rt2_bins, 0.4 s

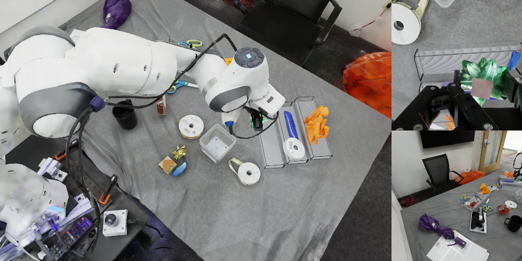R 652 -387 167, 19 -17 -97, 77 64 4, 54. Camera 166 -514 985, 35 29 -89, 64 -77 0

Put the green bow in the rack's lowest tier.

0 158 120 102 124 125 135 213
